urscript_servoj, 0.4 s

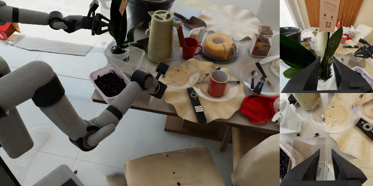R joints -9 15 -3 -103 10 68 -23, 568 -170 76, 53 34 -77, 33 -93 -18, 33. L joints -40 55 -51 -99 60 -4 -4, 589 136 252, 79 -56 -22, -58 -82 1, 34. Camera -87 -751 990, 47 49 -73, 72 -69 0
servoj([-0.1528, 0.2676, -0.0530, -1.7979, 0.1761, 1.1829, -0.3980]) # right
rq_move(161) # right
servoj([-0.6913, 0.9615, -0.8875, -1.7357, 1.0504, -0.0707, -0.0743]) # left
rq_move(158) # left

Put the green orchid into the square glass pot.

servoj([-0.1073, 0.3408, -0.0078, -1.9674, 0.2258, 1.2688, -0.4134]) # right
rq_move(154) # right
servoj([-0.7000, 0.7871, -0.8524, -1.5925, 0.9794, -0.0369, -0.0833]) # left
rq_move(156) # left
